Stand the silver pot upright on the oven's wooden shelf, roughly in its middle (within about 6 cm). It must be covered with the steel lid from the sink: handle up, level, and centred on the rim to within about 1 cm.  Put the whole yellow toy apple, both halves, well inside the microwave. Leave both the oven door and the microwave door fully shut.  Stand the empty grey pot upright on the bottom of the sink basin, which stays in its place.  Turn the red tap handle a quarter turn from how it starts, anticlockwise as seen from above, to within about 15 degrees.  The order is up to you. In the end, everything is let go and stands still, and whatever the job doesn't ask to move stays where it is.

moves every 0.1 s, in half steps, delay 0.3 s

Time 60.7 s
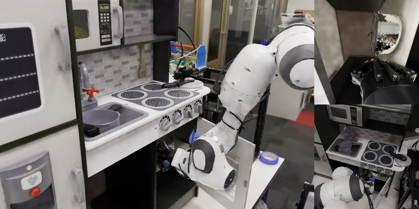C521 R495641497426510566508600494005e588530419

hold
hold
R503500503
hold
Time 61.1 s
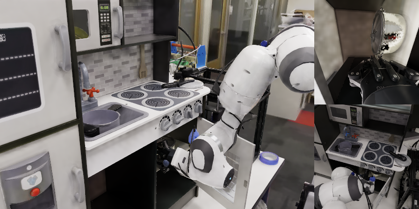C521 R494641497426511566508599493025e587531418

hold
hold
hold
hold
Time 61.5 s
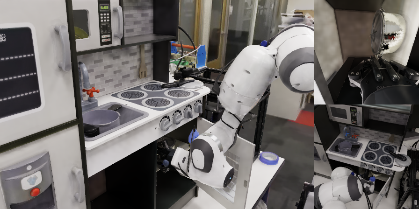C521 R494641497426511566508599493025e587531418

R508500492
R517502482
R538502458
R554504444
R576492429501500502495e517462453
R588480424501500502495e525450451
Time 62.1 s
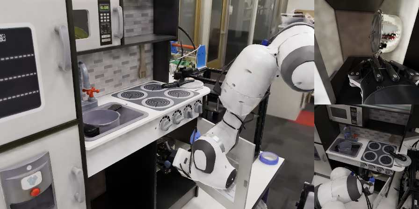C521 R497641495426511566508599492025e588529416

R598464424498504499490
R600458427494508498493
R587446452485518496490
R576438470477528492495
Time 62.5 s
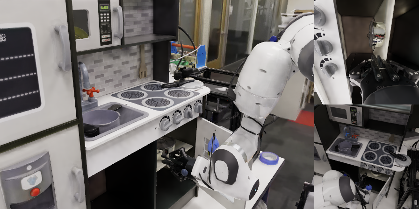C521 R512640480426511566508599492019e593521409

R564424494466540487492
R561414504460548486495
R571416521454548486493
R581420531450546487500
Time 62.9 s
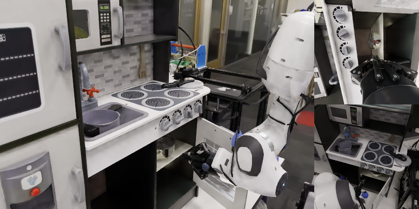C521 R530629471438523575509597477007e608503406

R598430552449540489500
R604434562449534491500
R608462578458524493500
R604482585466516495500
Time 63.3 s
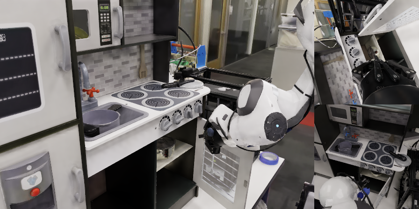C521 R545612476468554578503583444000e637487413

R596510593478508496500
R587520595486502496500
R568532580492500498500
R548538562
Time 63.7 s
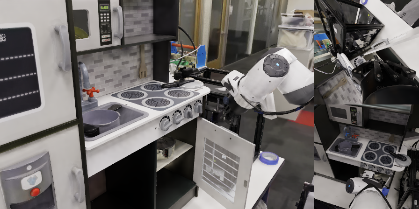C521 R567604493482575564494564424000e659484418

R517554531
R503566513
R494556500
R491536502
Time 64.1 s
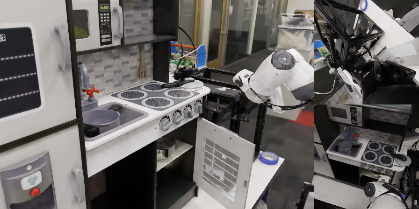C521 R580611507484579560494560420000e656484421

R495510503
R501504502
R499500504
hold
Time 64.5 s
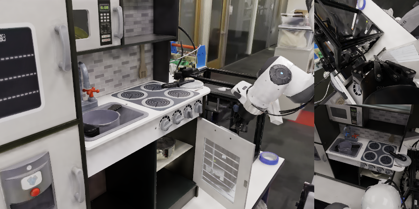C521 R580621507484578560494560420000e644486424

hold
hold
hold
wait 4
R494500490
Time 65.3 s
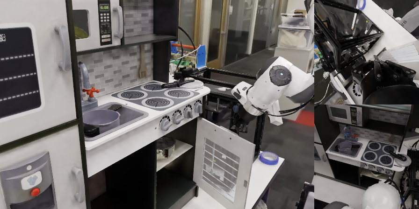C521 R580621507484578560495560420000e644486424

R488500482
R469500459
R457498443504498499500
R437498434510496501500
R426498435512496503500
R414498451514496504500
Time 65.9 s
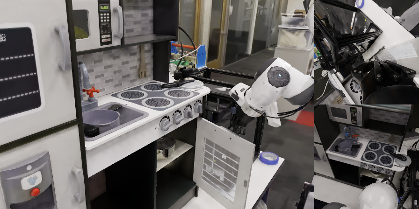C521 R575621503483578560495560420000e643486423

R411500462512496503500
R404500481514496504500
R401500491512496503500
R408500505511498505500
